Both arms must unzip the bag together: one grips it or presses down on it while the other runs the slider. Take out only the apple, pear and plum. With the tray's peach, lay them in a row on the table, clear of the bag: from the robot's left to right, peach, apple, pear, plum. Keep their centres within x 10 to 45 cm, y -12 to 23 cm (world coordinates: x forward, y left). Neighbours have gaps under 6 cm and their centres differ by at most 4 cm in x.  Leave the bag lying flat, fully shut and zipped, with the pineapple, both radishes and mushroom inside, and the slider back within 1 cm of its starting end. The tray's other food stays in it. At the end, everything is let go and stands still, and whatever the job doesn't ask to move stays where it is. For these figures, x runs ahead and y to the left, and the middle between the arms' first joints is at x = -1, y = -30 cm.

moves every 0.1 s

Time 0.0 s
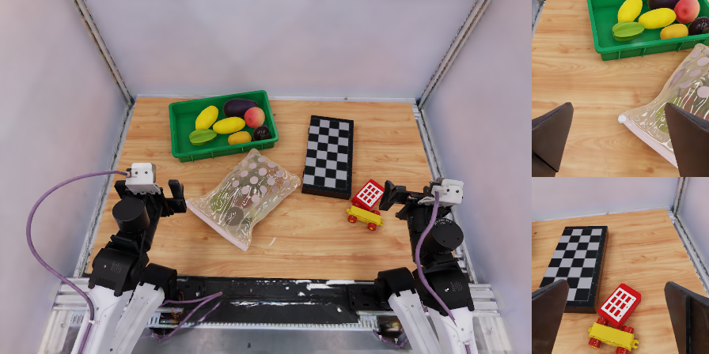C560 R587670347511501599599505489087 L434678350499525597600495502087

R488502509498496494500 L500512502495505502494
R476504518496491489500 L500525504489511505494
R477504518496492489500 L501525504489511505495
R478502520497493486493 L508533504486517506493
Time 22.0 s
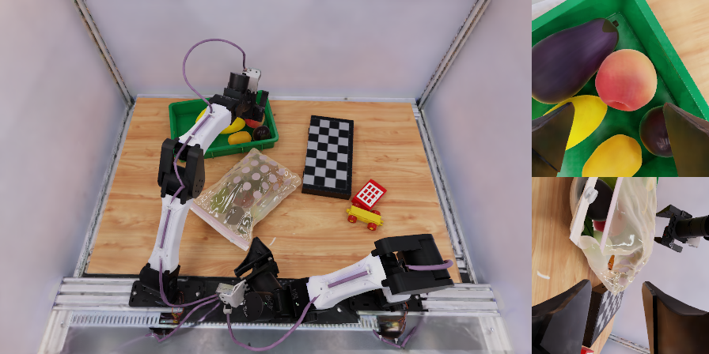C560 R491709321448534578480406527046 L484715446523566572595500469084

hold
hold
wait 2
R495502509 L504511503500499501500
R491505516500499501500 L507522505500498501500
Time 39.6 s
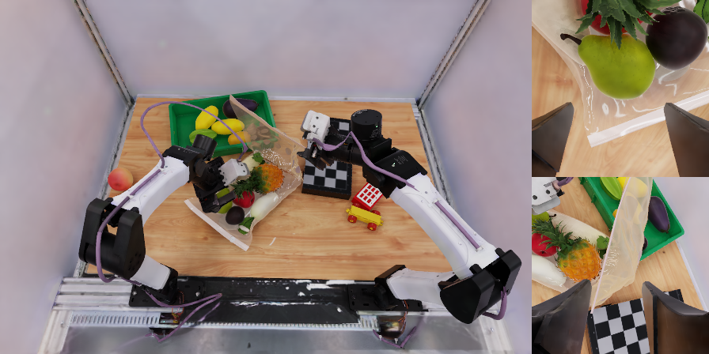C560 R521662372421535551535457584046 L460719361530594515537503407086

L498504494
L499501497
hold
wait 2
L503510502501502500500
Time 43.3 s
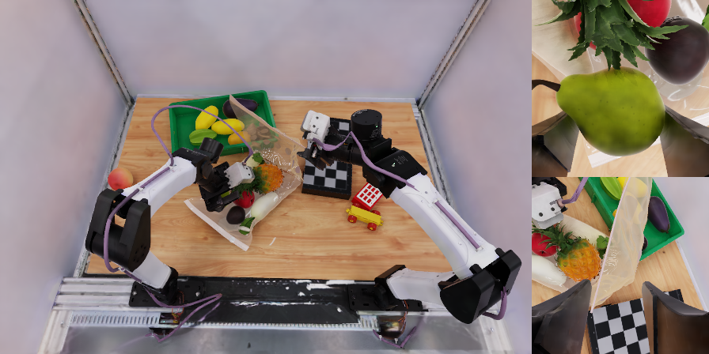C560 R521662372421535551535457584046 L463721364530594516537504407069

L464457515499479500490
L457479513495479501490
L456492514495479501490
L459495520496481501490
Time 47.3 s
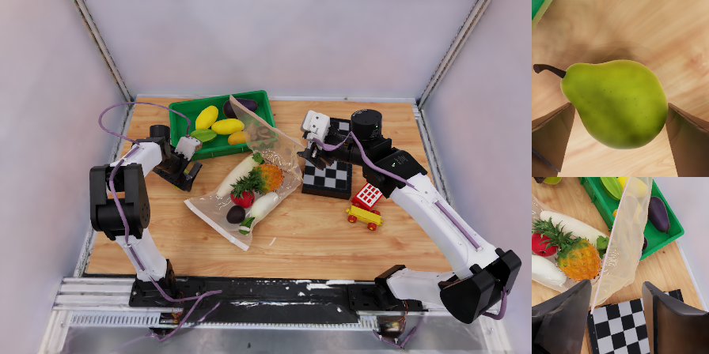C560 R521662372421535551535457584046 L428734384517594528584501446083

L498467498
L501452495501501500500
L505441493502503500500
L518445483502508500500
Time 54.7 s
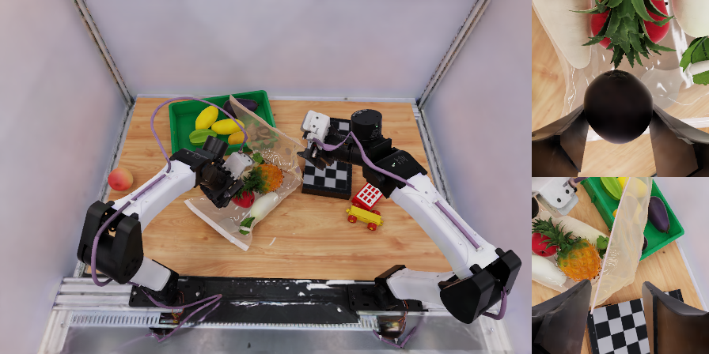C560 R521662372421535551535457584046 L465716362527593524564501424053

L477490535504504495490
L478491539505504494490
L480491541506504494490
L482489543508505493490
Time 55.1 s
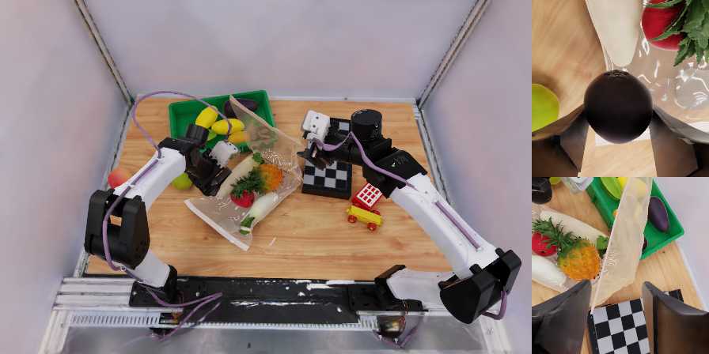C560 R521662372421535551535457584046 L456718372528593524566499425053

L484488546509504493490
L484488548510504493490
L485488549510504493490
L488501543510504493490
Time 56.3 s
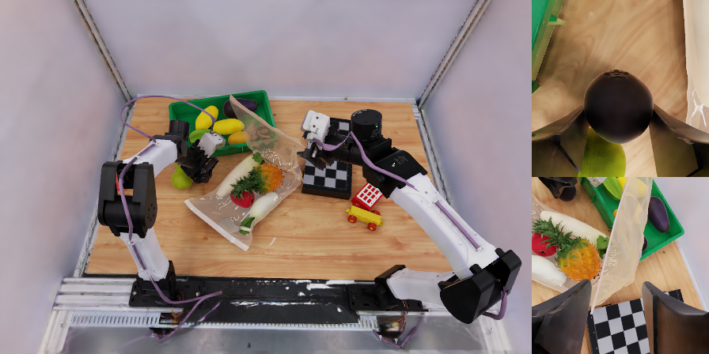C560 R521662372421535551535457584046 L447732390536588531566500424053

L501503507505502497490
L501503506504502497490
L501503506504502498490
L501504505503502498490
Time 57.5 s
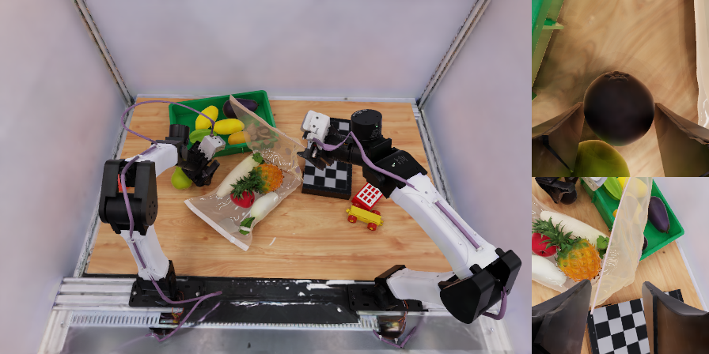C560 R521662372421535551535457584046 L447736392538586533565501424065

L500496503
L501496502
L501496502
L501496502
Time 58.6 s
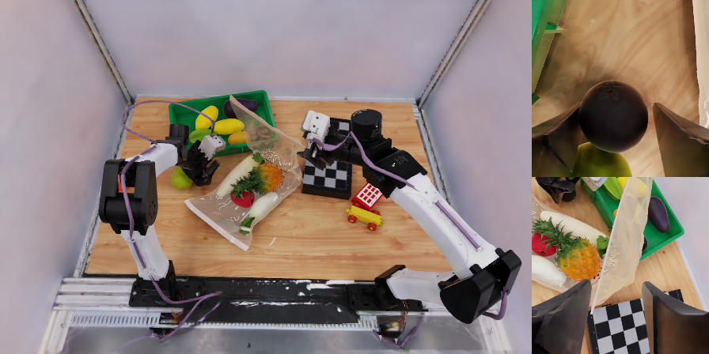C560 R521662372421535551535457584046 L448735392539586534564501423065

L500498501
hold
hold
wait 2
L498485497
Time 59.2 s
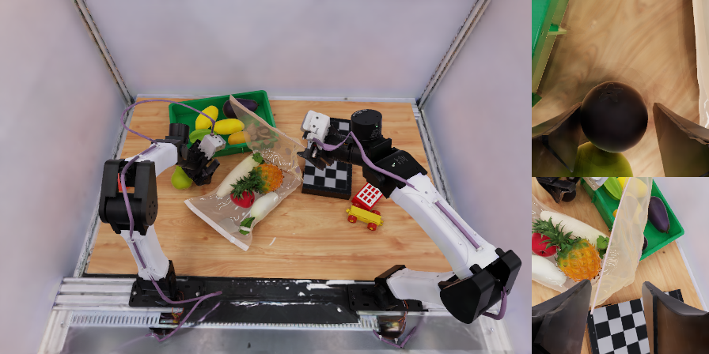C560 R521662372421535551535457584046 L448735392539586534564501423065

L496469495
L496454492501499499500
L498443490503498499500
L513445477505495496500
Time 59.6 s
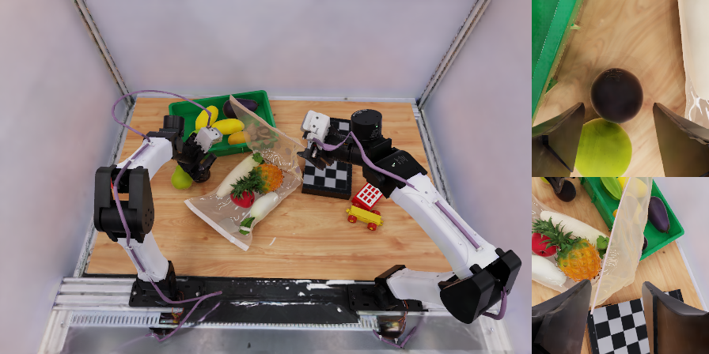C560 R521662372421535551535457584046 L447723391539585536565503424065

L526454464505491493500
L534474455503489492506
L536494452501489493506
L530506461501488495500
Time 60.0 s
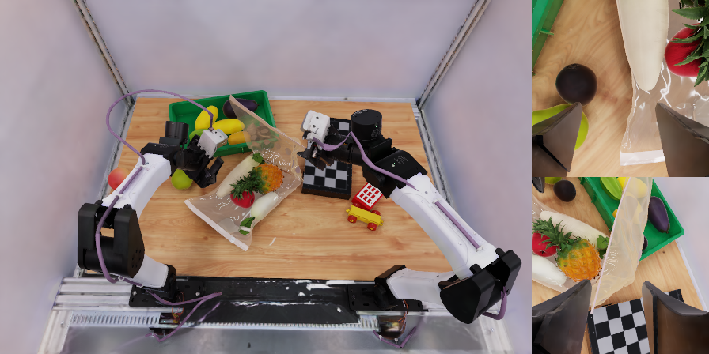C560 R521662372421535551535457584046 L457712378543580542568502427070

L526513468501487496513
L526512473503487497513
L525509477504487497509
L517506487504488498500
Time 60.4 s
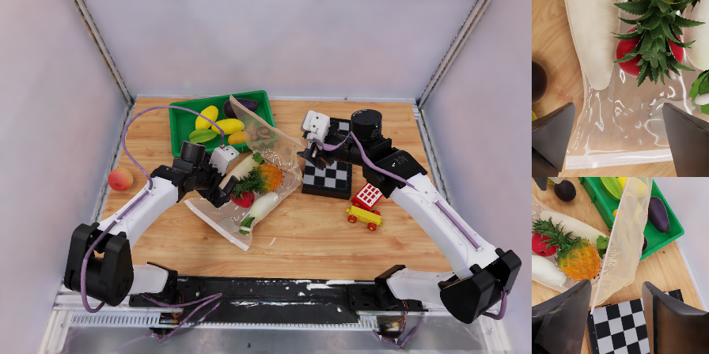C560 R521662372421535551535457584046 L466715366544578544571499430082

L512506491504489498500
L510507494504490499500
L509510492503491500500
L510508492503492500500
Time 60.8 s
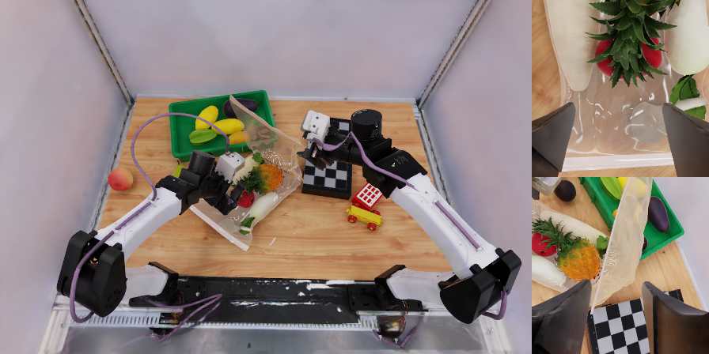C560 R521662372421535551535457584046 L471716362543577547574499433082

L507506496503492500500
L504506498503492500500
L503506498503493500500
L503506498503494500500
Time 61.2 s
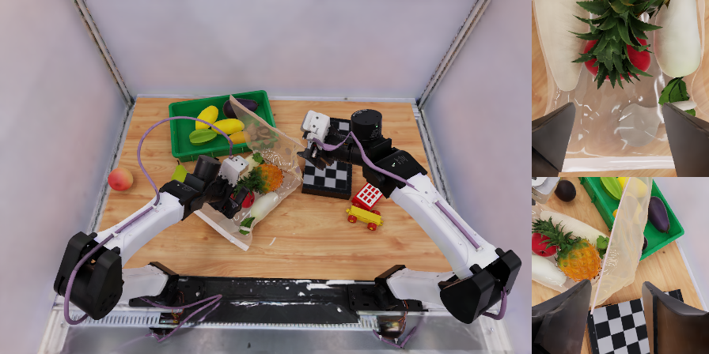C560 R521662372421535551535457584046 L473717360542577548576499435082

L504506497503494500500
L504505498504494500500
L502505500504495500500
L499505502503495500500
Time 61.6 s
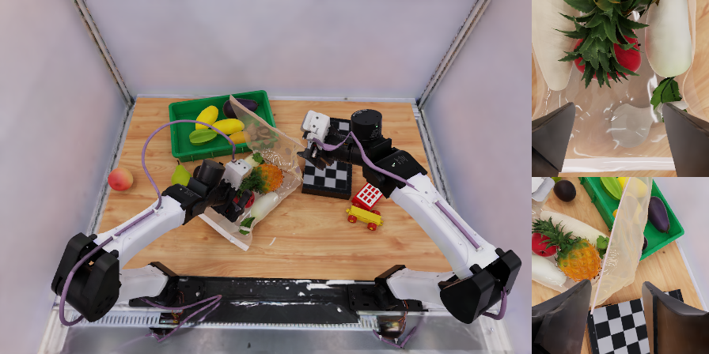C560 R521662372421535551535457584046 L475717358542576548576499435082

L498504504503495500500
L498504504503495500500
L498504503503495500500
L497504503503495500500
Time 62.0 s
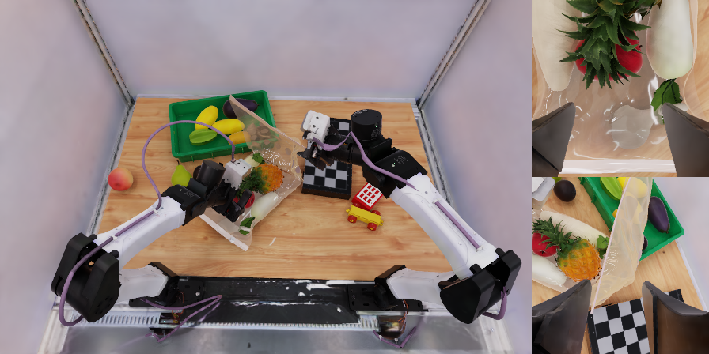C560 R521662372421535551535457584046 L475718358542576550577499436082

L498503502502496500500
L499500503
L501499503
hold
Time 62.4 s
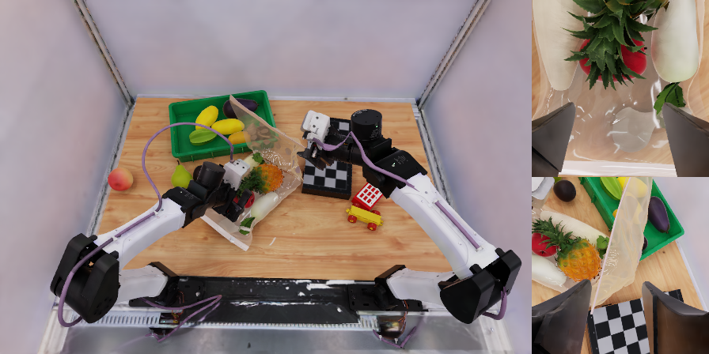C560 R521662372421535551535457584046 L474718359541575552579500439082

hold
hold
L499502498
L499502498
L499501498
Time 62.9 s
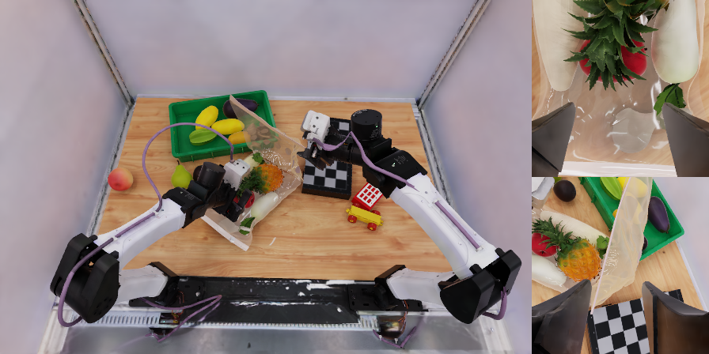C560 R521662372421535551535457584046 L474718359541575553579500439082

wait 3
L503510507
L506520514
L506520514
L508523516500501501500
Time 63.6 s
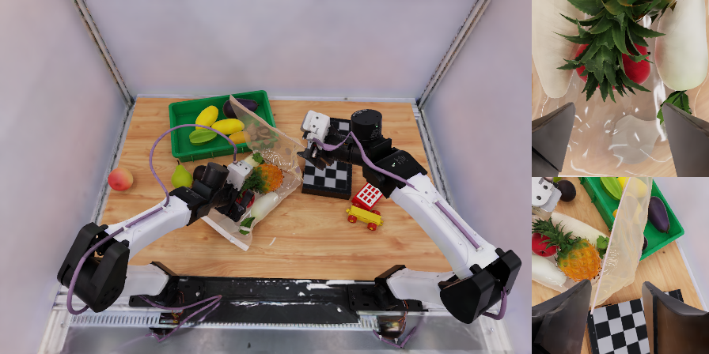C560 R521662372421535551535457584046 L475723361539577551579500439082

L509517517
L510515520503501499500
L507512516
L506509514503501499500
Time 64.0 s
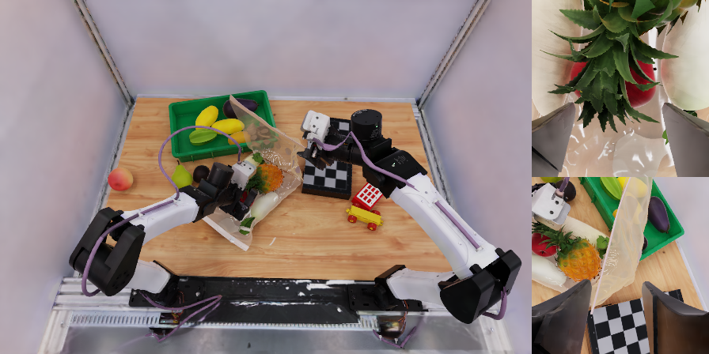C560 R521662372421535551535457584046 L478728364539577551579500439082

L506508513503501499500
L505509512
L503509509
L503507508
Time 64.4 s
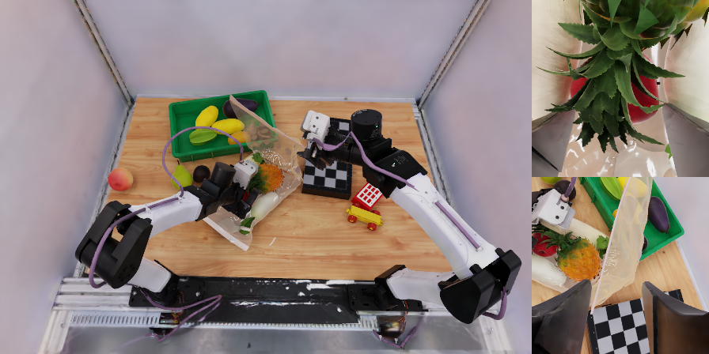C560 R521662372421535551535457584046 L479730366540576552579500439082

L504507508
L504509509
L504510509
L504507508
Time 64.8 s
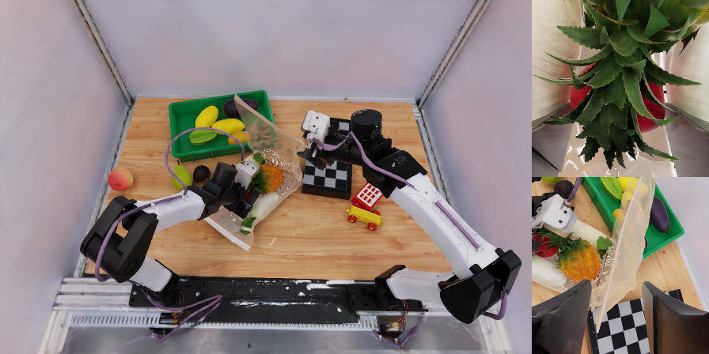C560 R521662372421535551535457584046 L480732367540576551579500439082

L503503507
L502500506
L502500506
L502500505
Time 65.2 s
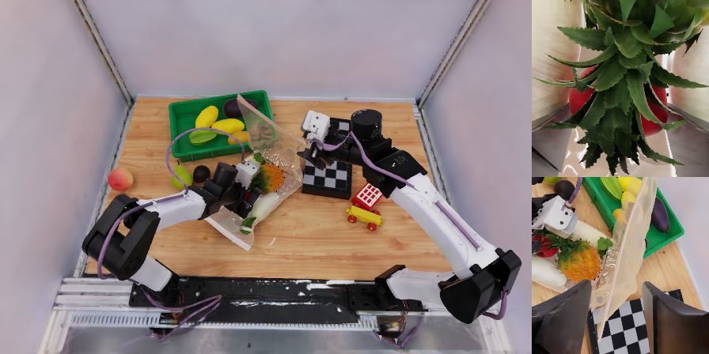C560 R521662372421535551535457584046 L480733368540576552579500439082

L502500505501501500461
L501500504501501500461
L501499504501501500471
L501498503501501500473
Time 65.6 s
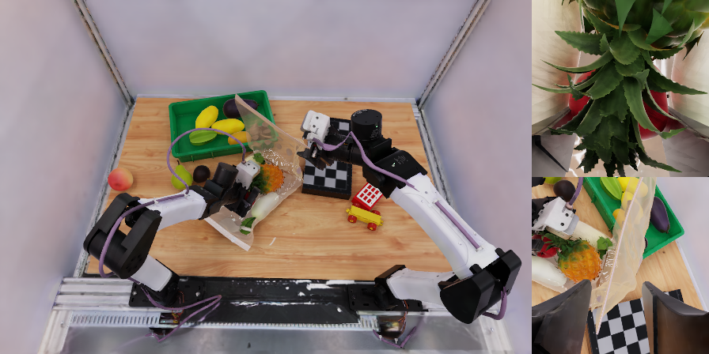C560 R521662372421535551535457584046 L480733368540576552579501438072

L501498503501501500473
L501498503500500500473
L501497503
L501497503
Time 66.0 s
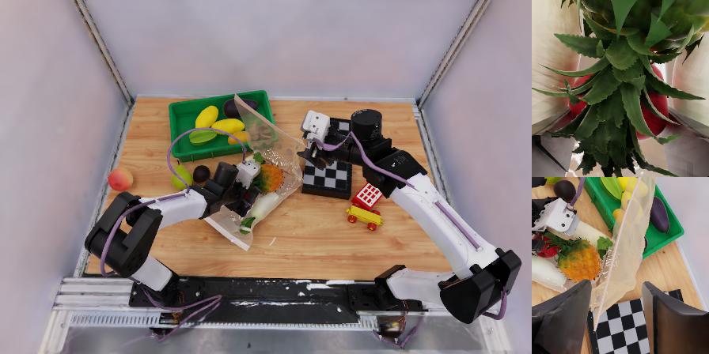C560 R521662372421535551535457584046 L480733369540576552579501438072

L501497501
hold
hold
L500501498
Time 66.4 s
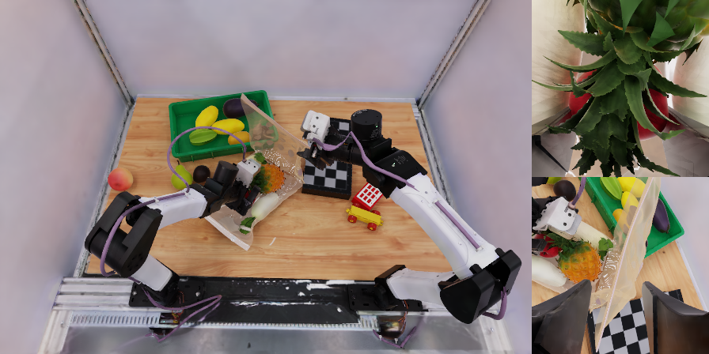C560 R521662372421535551535457584046 L481733369540575552579501438072

L500501498
L500501498
L500501498
L500501498
hold
L495496493
L491492487
L483482479
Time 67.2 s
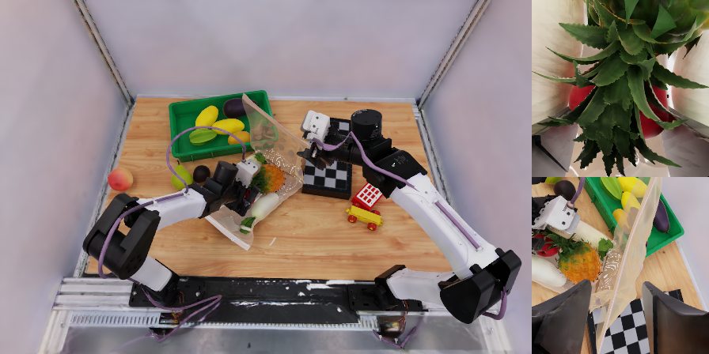C560 R521662372421535551535457584046 L480731368540576552579501438072

L477475473
L478482474
L478481479499496501490
L479481483498494501490
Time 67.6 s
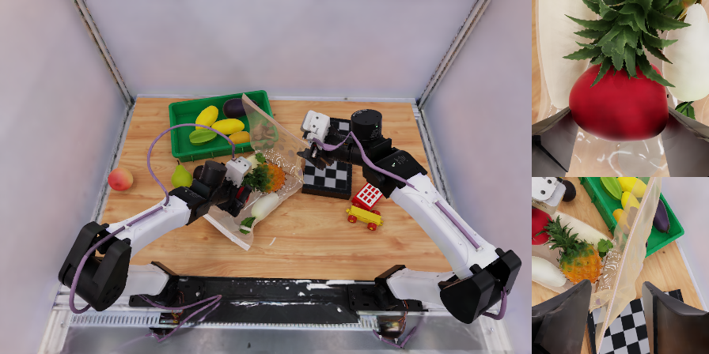C560 R521662372421535551535457584046 L475721363541573555580501439072

L477475486498490502490
L481477492500490501490
L475478503501489500490
L466485510501488500490
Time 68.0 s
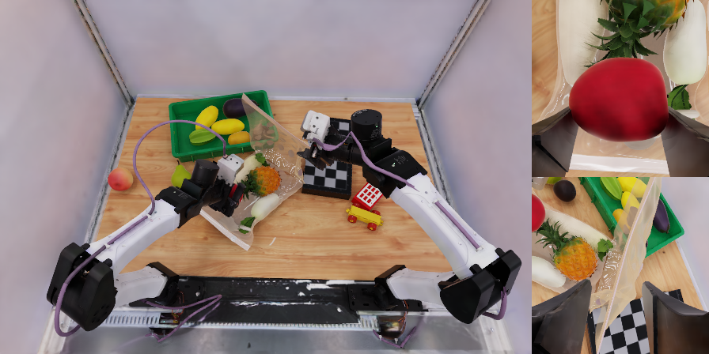C560 R521662372421535551535457584046 L470714361537573558584501445072

L456487515501486501490
L470488511502491500490
L473490512503495500490
L472494514503497500490
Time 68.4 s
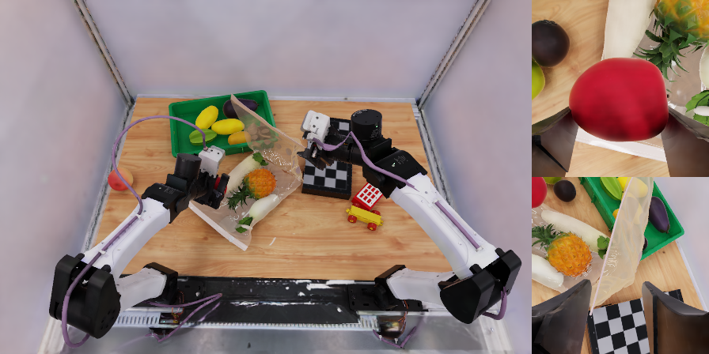C560 R521662372421535551535457584046 L458711365529573562590501457072

L463496519503495500490
L472496516503497500490
R496502495502500498500 L475496517504499500490
R491503491503500497500 L474497519504499500490
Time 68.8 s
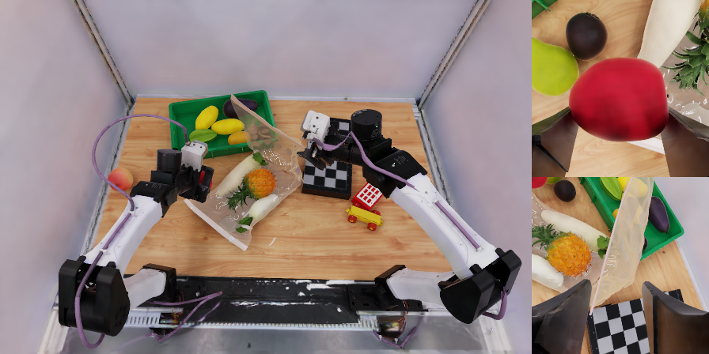C560 R520662372421535551535457584046 L447711369524573565593501464072

R489505487505500495500 L465497524505497499490
R492504489505501496500 L474495521505498499490
R494506490506502495500 L476493523506499499490
R494506491507503494500 L475492524507499500490
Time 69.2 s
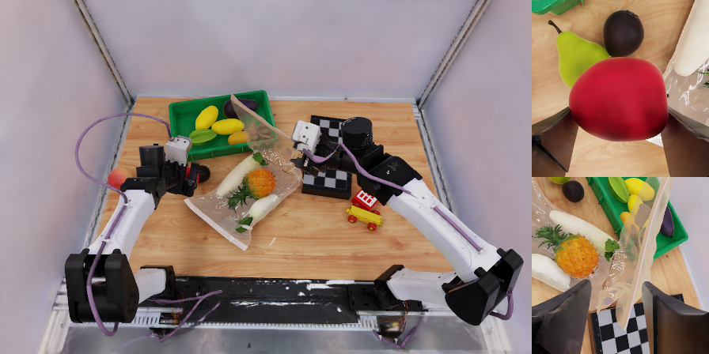C560 R516663367421537550531454583046 L436712374520572566596501471072

R490508488509503493500 L466492528508496500490
R492507491508503494500 L472494523507497500490
R493508492508504494500 L473493524507498500490
R493507492510505494500 L472492525507498500490
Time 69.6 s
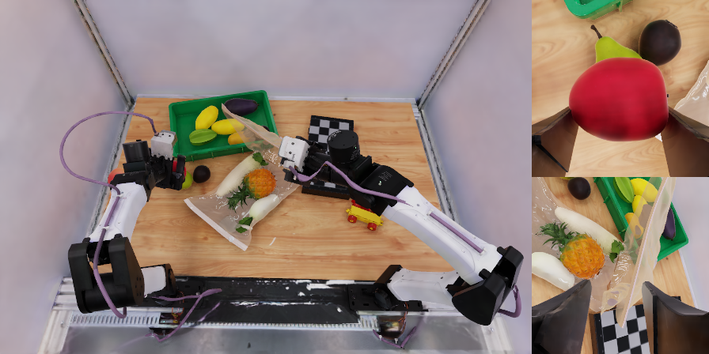C560 R511666362423539551527447581046 L426712379515571569598500478072

R490510489511505493500 L464491529508495500490
R492507491509504494500 L472493524507497500490
R494507493510505494500 L473494523507496500490
R493508494511505494500 L471495525507496500490
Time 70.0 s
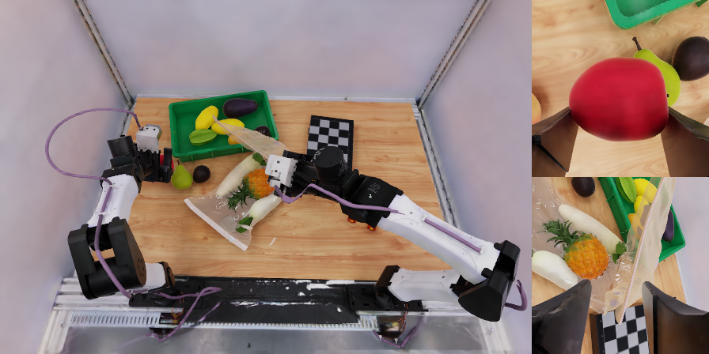C560 R506669357425540553523440577046 L416712384510569571599500486072

R489514490512505492500 L463497528508493500490
R491511492510504494500 L470497523507495501490
R491513493511505493500 L478509520507495501490
R489518494512506492500 L484519518507496501490
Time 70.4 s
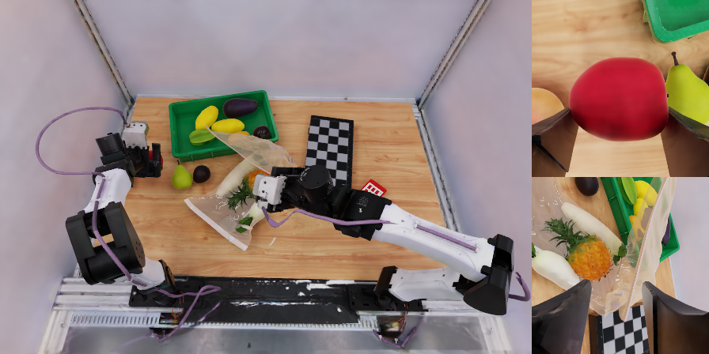C560 R502672351427540556518432571046 L407714389505567574600501493072

R488522492512506491500 L485524517507496501490
R484528488512505489495 L488537509505495500490
R487528491514506489495 L494543505504494499490
R489524493514506491500 L496538504505494499490
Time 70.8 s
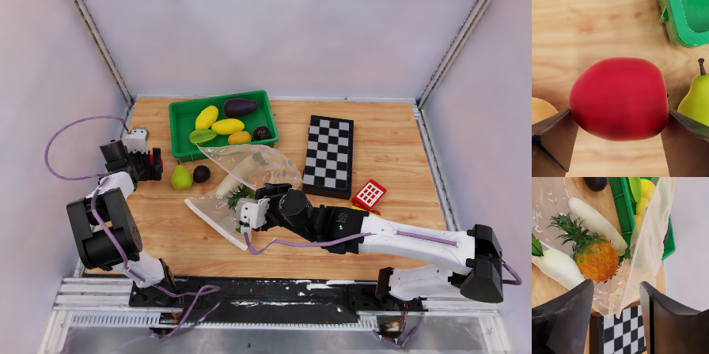C560 R495680345431542559510424564041 L404725391503566575600500496072

R489528492514506490500 L496530505505495500490
R489529493515506490500 L496521506505496501490
R491524495514506492500 L496511506506497502490
R492529494514506491500 L497508503504497502490
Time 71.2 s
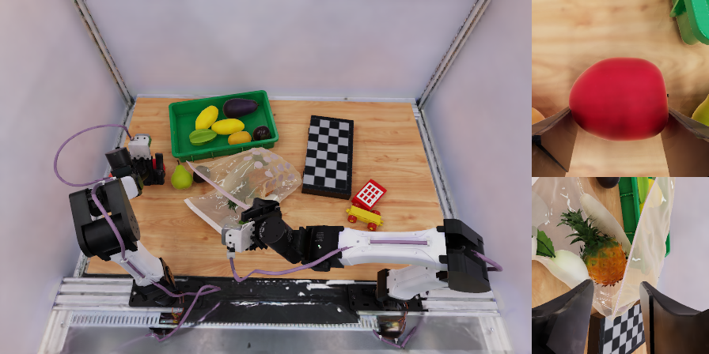C560 R490690340436542564501417556041 L404731392502564577600500498072

R493529494515506491500 L498506500503498501490
R495523496513505493500 L499505499
R496528494514505492500 L500506498
R498529495515505492500 L500507497
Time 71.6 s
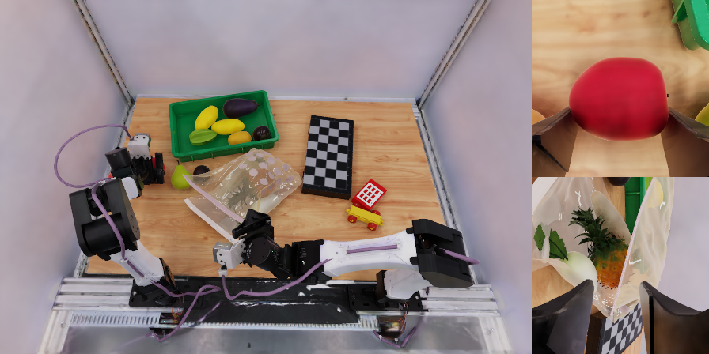C560 R486698336439541568493412546041 L403731393501562578600501498072

R498533494516505491500 L500508496500498500514
R498537492516504489500 L500507496499498500514
R501532496515505491500 L500504498500498500513
R502527498514505493500
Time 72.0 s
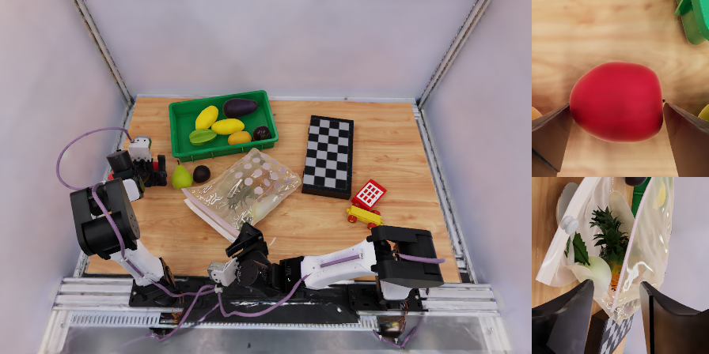C560 R484711332444539573482408535041 L403732392500563578600501500084

R513510490511505496500
R522495479508505498500
R526486476505504500500
R527483474504504503510
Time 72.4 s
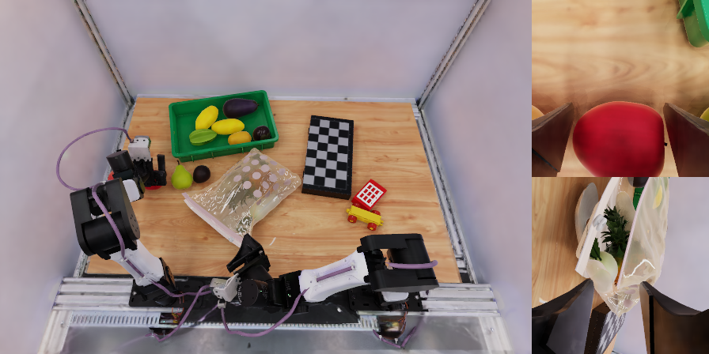C560 R485712324443536574479407529042 L403732392499562578600501501084

R528486479503504504510
R527492481502504503508
R523497487502504501500
R517500492502503503526
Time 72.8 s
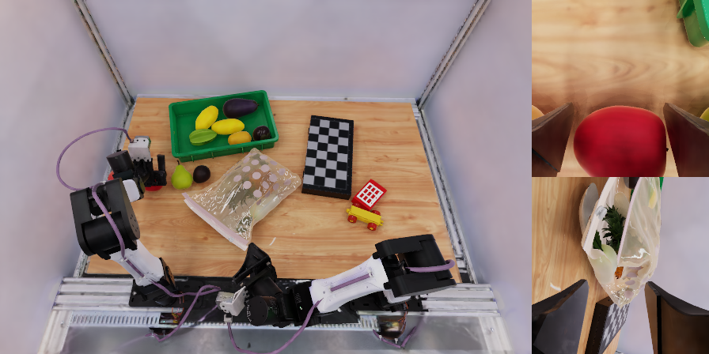C560 R489710317440534572482406529055 L403732392499562578600501501084

R513503495502503504526
R511505495502502505518
R506502495502501507500
R505502495502501508500
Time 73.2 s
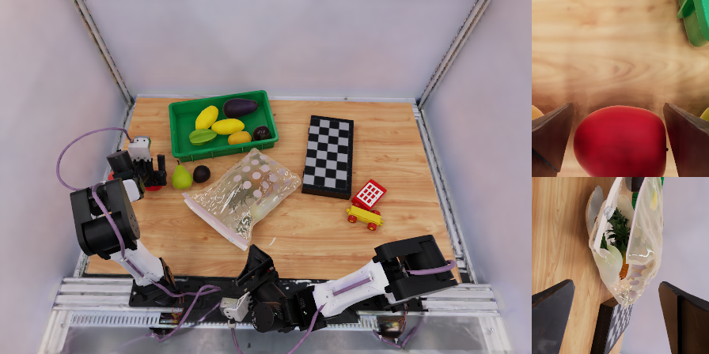C560 R490711314437532571485406529076 L403732392499562578600501501084

R504503496502501507500
R504504496502501506500
R504505497503501504500
R506505499503501503500
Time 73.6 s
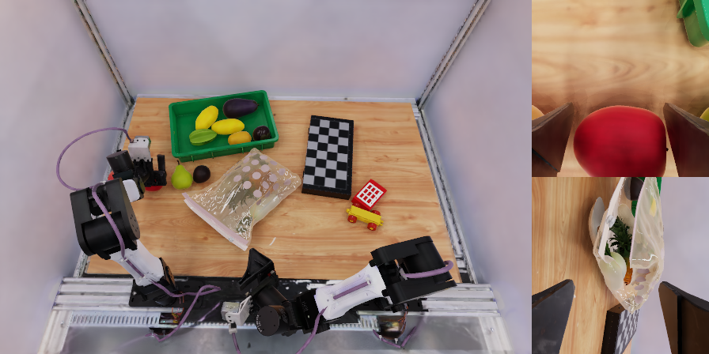C560 R489712312433528569491405530076 L403732392499562578600501501084

R506503501503502501500
R507502503503503500500
R507502503503503499500
R507502503503503499500
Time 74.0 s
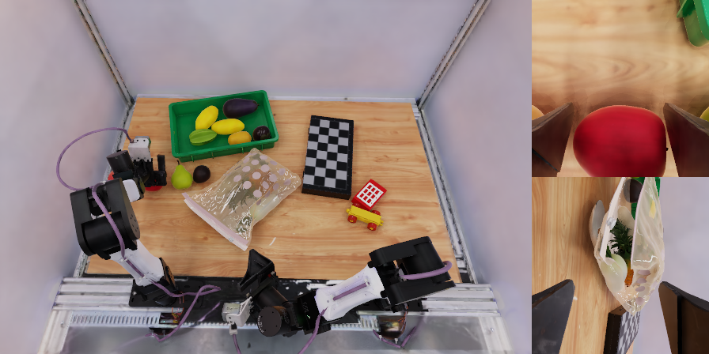C560 R489712311433527569492405530076 L403732392499562578600501501084

R508503504503503499500
R507503503503503499500
R506503503503502498500
R503501501
